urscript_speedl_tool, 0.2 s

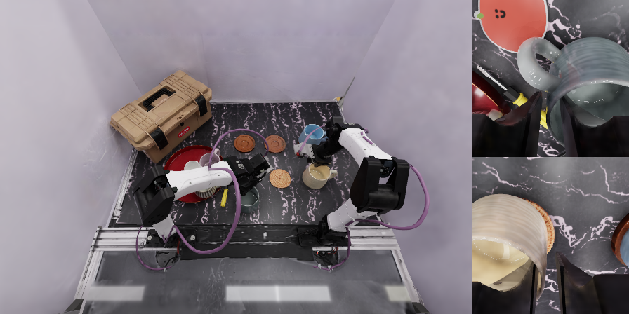R 332 779 426, -34 94 6, -2 -7 100, 18. L 8 783 313, 18 95 27, 61 11 -79, 18. Camera 852, -2 86 51, 100 3 0

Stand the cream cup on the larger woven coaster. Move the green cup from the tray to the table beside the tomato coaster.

speedl(in_tool([0.003, -0.003, 0.002, 0.02, 0.00, 0.01]), a=5) # right
rq_move(138) # right
speedl(in_tool([-0.002, 0.001, 0.001, -0.01, -0.01, 0.01]), a=5) # left
rq_move(137) # left
